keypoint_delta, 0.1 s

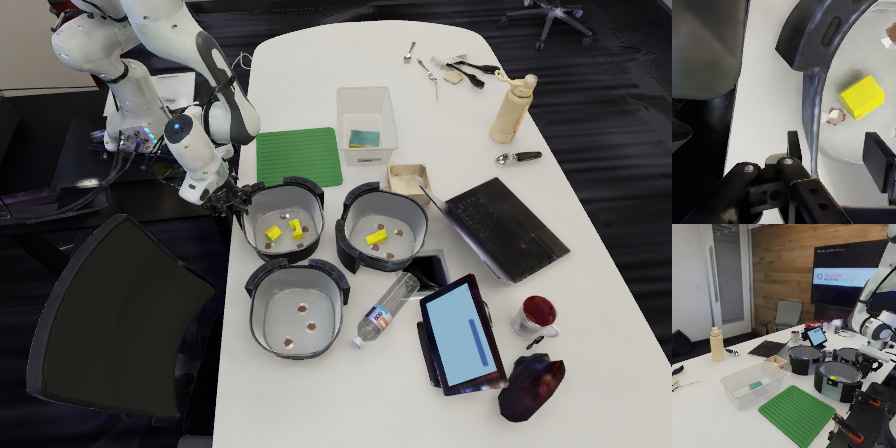R -282 959 672, 17 99 4, 95 -17 24, 46. Camera 1120, 0 83 55, 100 0 0

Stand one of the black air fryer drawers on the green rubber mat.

R504542501494500499503499501
